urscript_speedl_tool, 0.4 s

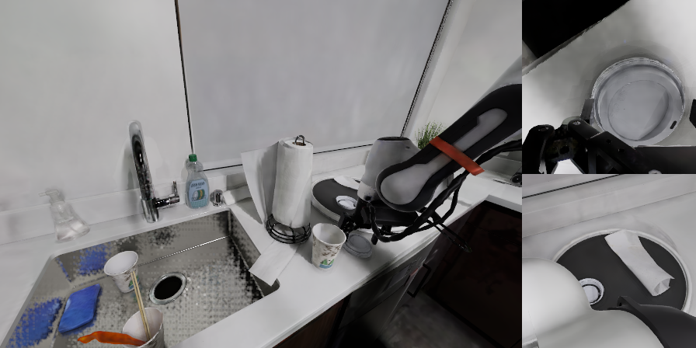R 341 443 465, 1 100 -1, -100 1 9, 88. Camera 473, 2 42 91, 100 -5 0

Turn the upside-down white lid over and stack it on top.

speedl(in_tool([-0.052, -0.071, -0.105, 0.54, 0.08, -1.02]), a=5)
rq_move(0)
